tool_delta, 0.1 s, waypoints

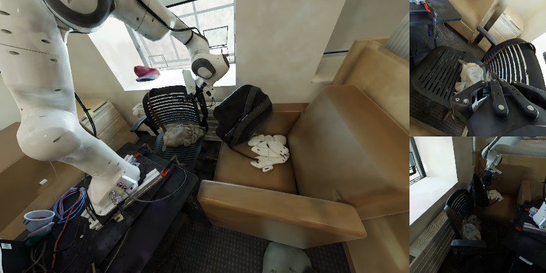R -209 402 719, -79 58 19, -15 -49 86, 0. Camera 543, -13 71 69, 98 18 0

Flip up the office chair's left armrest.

R536486538504502504501
